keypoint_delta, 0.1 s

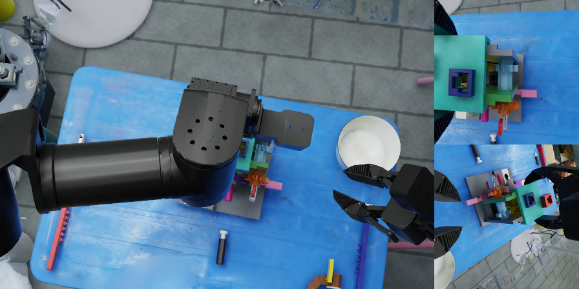R 202 907 124, -60 71 37, 52 0 86, 32. L 7 960 205, -1 100 0, -19 0 -98, 84. Camera 1089, 0 98 21, 100 0 0

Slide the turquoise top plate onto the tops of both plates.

R500500500498500496503500504 L506500499509500541494499460
